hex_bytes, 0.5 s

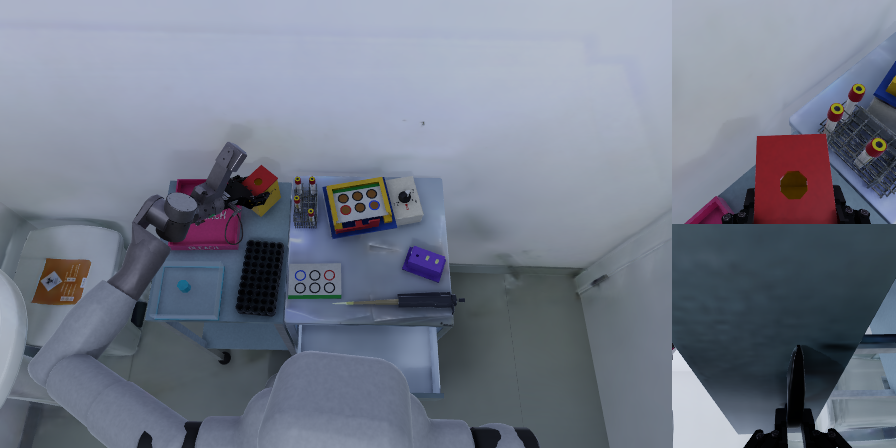R 73 1226 48, -56 2 83, 0 100 -2, 11. L -196 1026 546, 49 65 58, 76 1 -65, 57. Camera 1134, 0 92 40, 100 0 0

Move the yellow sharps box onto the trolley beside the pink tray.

800800800800800800FFF773804871800800800C61
